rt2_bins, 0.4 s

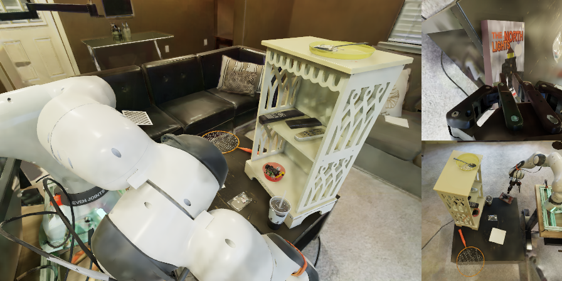R 386 -327 64, 28 59 -76, 38 65 65, 14. Camera 82 -498 900, 42 70 -58, 85 -52 -1

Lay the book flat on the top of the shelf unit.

0 128 128 127 127 127 128 212
